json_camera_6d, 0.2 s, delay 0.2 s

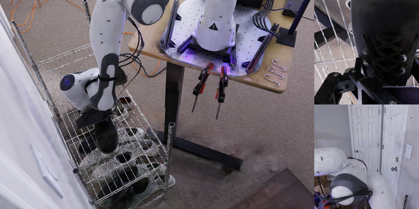R -263 71 1345, 22 44 87, -93 35 5, 75. Camera 863, 0 -58 -81
{"arm": {"position": [-0.263, 0.071, 1.345], "rotation": [0.282, 0.824, -0.491, -0.935, 0.351, 0.052], "gripper": 0.075}}

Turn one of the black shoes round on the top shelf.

{"arm": {"position": [-0.263, 0.052, 1.317], "rotation": [0.283, 0.824, -0.491, -0.934, 0.352, 0.052], "gripper": 0.034}}
